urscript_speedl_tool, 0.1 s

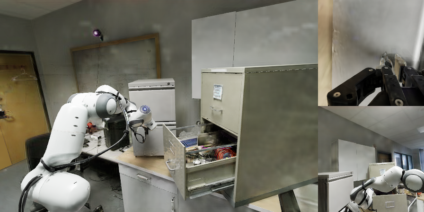R -127 496 1200, -6 72 69, -4 -69 72, 14. Camera 784, -1 23 97, 100 5 0

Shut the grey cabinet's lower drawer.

speedl(in_tool([-0.004, 0.017, 0.017, -0.03, 0.01, 0.03]), a=5)
rq_move(214)
